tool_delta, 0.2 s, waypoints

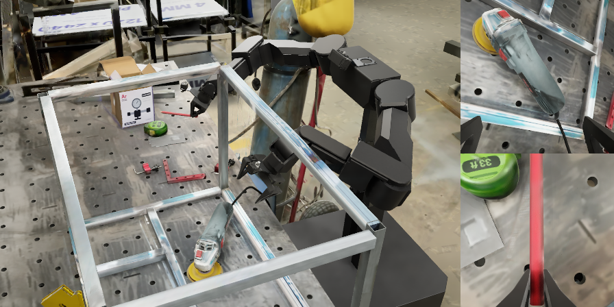R -151 1102 1897, -49 86 13, 26 0 96, 11. L 56 958 1223, -62 78 -6, -56 -39 73, 89. Camera 1175, 0 56 83, 100 0 0

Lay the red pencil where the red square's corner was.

R507485504501500497489 L500500500500500500501
